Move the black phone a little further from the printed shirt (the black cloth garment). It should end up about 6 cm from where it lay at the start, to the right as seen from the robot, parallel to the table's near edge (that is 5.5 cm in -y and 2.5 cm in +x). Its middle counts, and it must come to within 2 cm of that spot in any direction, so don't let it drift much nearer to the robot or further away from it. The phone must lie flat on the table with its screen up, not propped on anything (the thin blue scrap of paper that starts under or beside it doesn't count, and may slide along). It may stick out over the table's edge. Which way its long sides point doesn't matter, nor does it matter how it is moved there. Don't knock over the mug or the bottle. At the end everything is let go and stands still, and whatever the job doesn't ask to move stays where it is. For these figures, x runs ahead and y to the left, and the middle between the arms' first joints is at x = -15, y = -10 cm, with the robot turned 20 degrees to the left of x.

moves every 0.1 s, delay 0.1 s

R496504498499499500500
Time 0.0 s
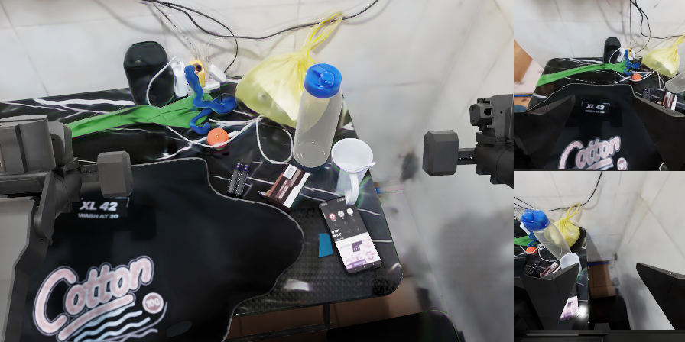C558 R582653364498566575600499503087 L429656353493567574600500510087

R492508497498499500500
R484516494495498499500
R478523491492497498500
R472531488490495498500
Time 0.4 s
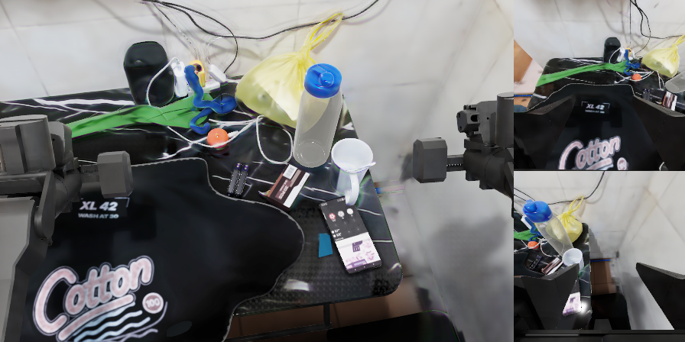C558 R577657362497569572600498507087 L429656353493567574600500510086

R469537486488495498500
R466542485487495498500
R465546485486494498500
R466549486486494498500
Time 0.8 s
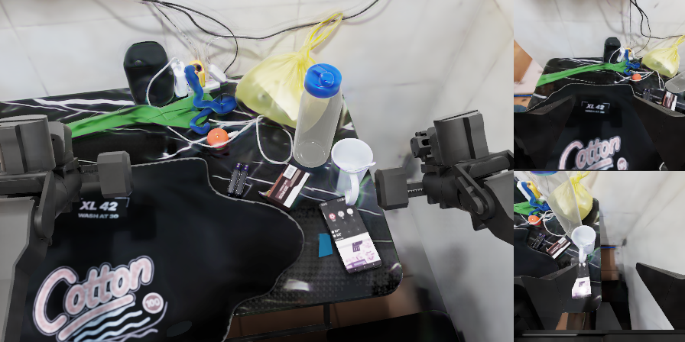C558 R564672356494581559599497515087 L429656353493567574600500510086

R468549487486494497500
R472548488487494497500
R475547489488495498500
R480542491490496499500
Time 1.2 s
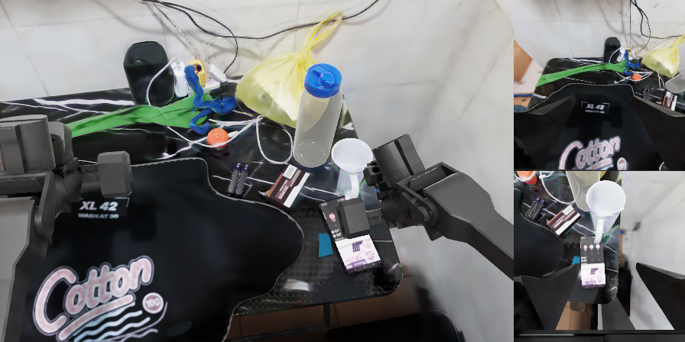C558 R552692351493591542597496524087 L429656353493567574600500509086

R484536493491496499500
R490525496494497499500
R493517497495498499500
R497508499
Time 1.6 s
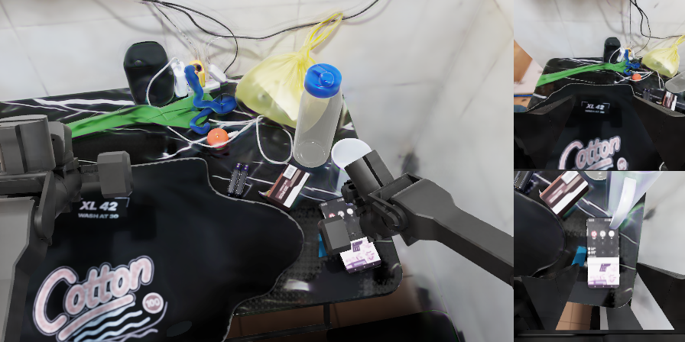C558 R547704348493595531596498528087 L429656353493567574600500509086

R499502500
hold
hold
R498503504
R497507506
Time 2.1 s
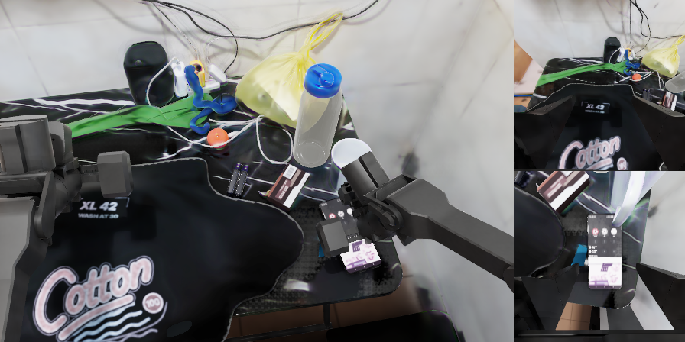C558 R546706348493595529596498529087 L429656353493567574600500509086

R497512509
R496516510501501500500
R497519508
R498519506
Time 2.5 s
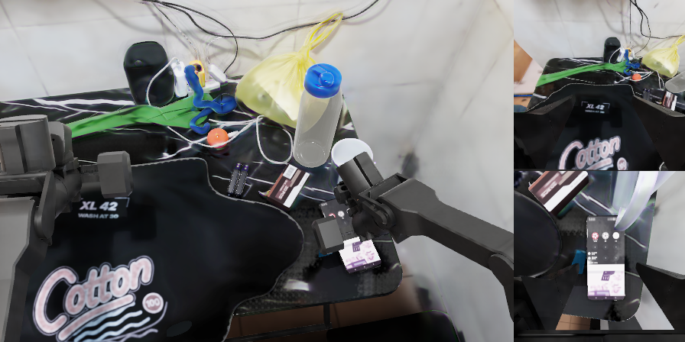C558 R545711351493595530596498528087 L429656353493567574600500509086

R499515503
R500511501
R500508500
R500505500
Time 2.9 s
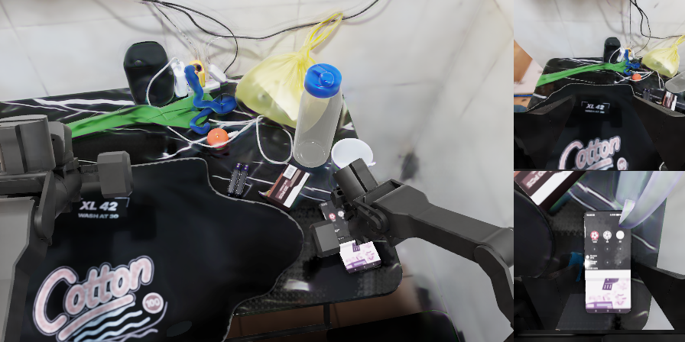C558 R545717352493595530596498528087 L429656353493567574600500509086

R500502500500500500477
R500501500500500500477
R500501500500500500490
R500500500500501500495
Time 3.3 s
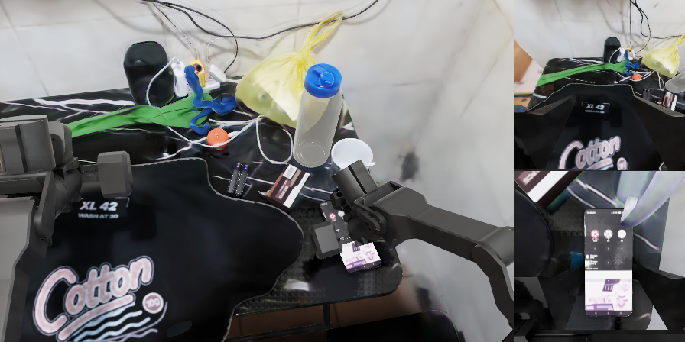C558 R544718352493595530596498528070 L429656353493567574600500509086

R501501500500501500495
R501500500500500500495
R503501500500500500504
R506501501
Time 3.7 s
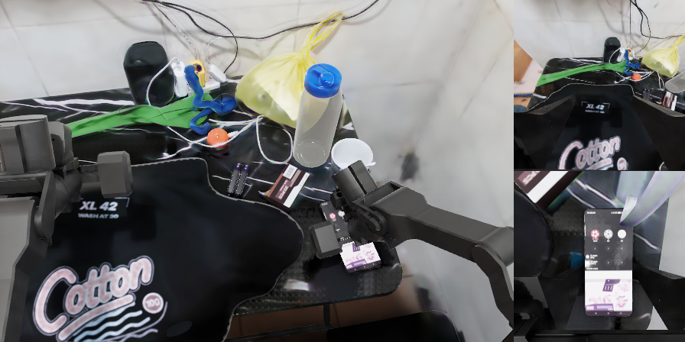C558 R545718352493595530596498528070 L429656353493567574600500509086

R512500502
R518500502
R521500503
R522501503
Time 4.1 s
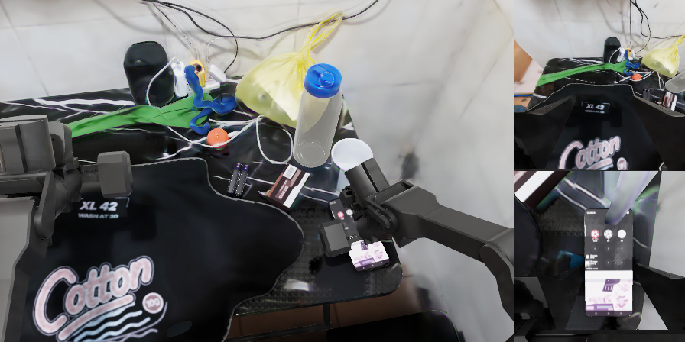C558 R550718353493595530596499528070 L429656353493567574600500509086

R520500503
R519500503
R514500502
R510500501
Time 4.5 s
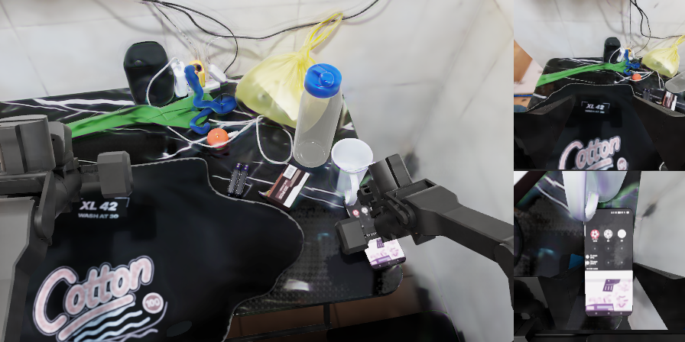C558 R557718354492595530596499528070 L429656353493567574600500509086

R505500501
R502500500
hold
hold
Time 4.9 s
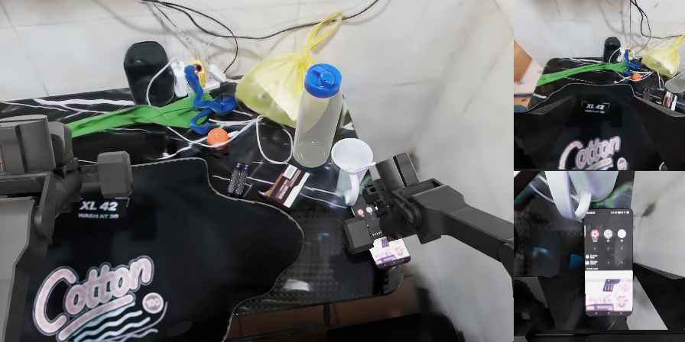C558 R559718354492595530596499528070 L429656353493567574600500509086

R500500500500500500518
R500500500500500500518
R500499500500500500511
R500498500
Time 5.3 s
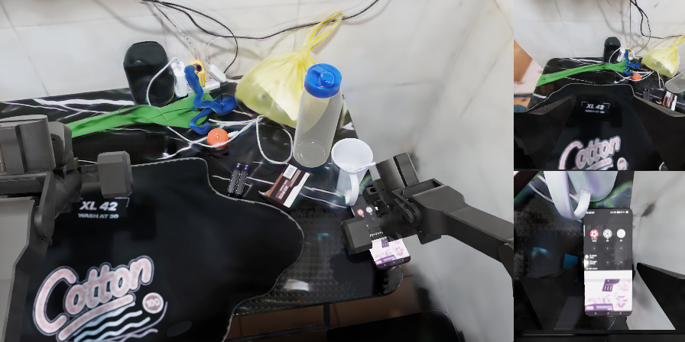C558 R559718354493595530596499527088 L429656353493567574600500509086

R499491501
R500484501
R501474498
R501466495
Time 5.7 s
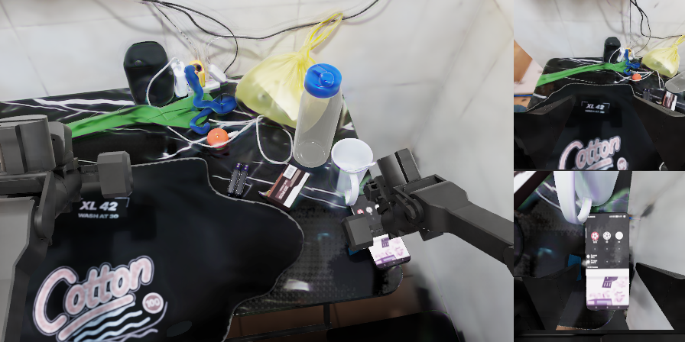C558 R559714354493595530596499527086 L429656353493567574600500509086

R502465494
R502468493
R502478494
R501485496
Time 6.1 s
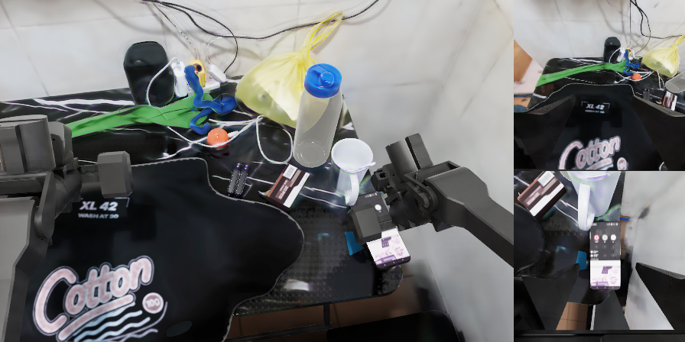C558 R560701352492595530596499528086 L429656353493567574600500509086

R501494498
R500497500
hold
hold
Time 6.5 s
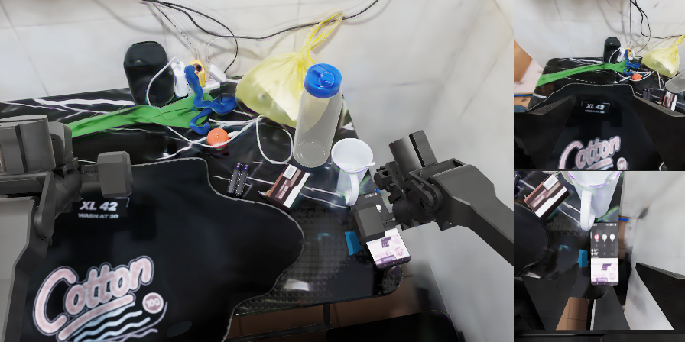C558 R560698351492595530596499528086 L429656353493567574600500509086

hold
hold
hold
hold
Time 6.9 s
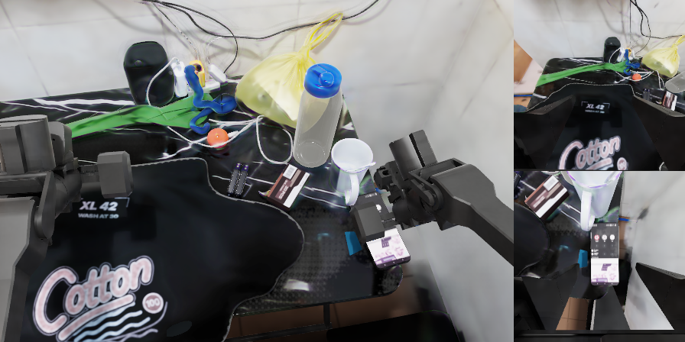C558 R560698351492595530596499528086 L429656353493567574600500509086

hold
hold
hold
hold
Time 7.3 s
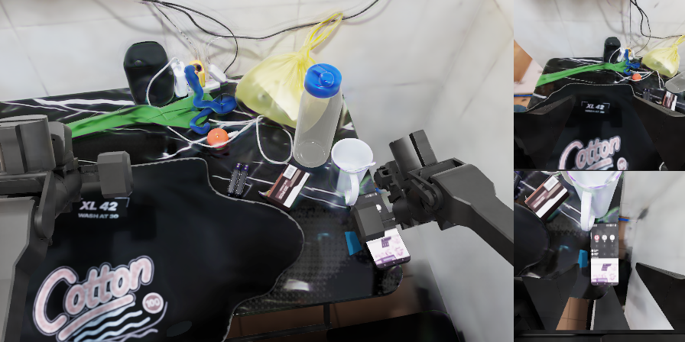C558 R560698351492595530596499528086 L429656353493567574600500509086

hold
hold
hold
hold
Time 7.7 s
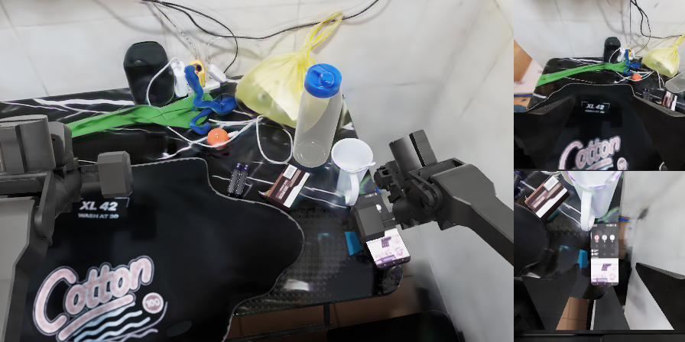C558 R560698351492595530596499528086 L429656353493567574600500509086

done
